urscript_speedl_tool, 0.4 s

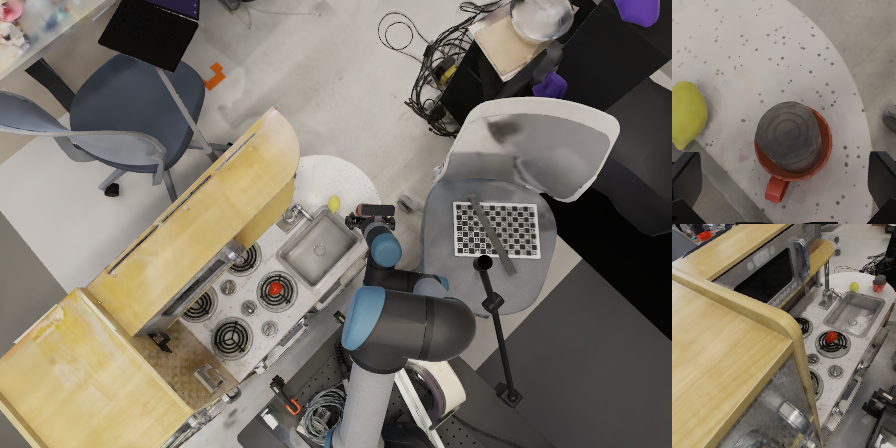R 87 1375 317, -12 84 52, 99 14 1, 85. Camera 1483, -1 98 21, 100 1 0

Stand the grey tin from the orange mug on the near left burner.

speedl(in_tool([0.000, -0.001, -0.001, 0.00, 0.00, 0.00]), a=5)
rq_move(0)
